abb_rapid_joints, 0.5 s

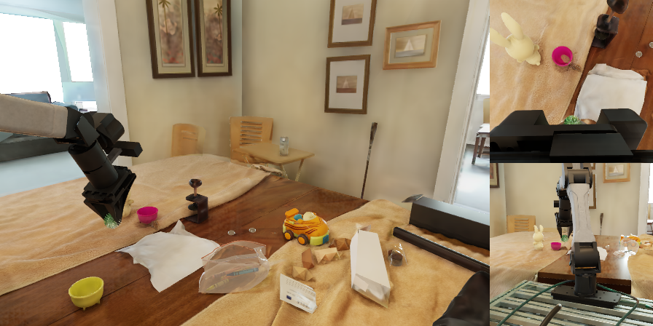R joints 31 119 103 -45 0 0, 412 245 97, 41 24 -88, 51 -86 0, 27. Camera 209 -451 427, 64 72 -28, 75 -66 1
MoveAbsJ [30.7,119.3,102.6,-44.5,0.1,0.1], vmax, fine, tool0;
g_MoveTo 27.3;

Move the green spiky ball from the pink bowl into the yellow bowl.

MoveAbsJ [24.6,99.2,79.7,-46.4,0.0,1.0], vmax, fine, tool0;
g_MoveTo 24.6;
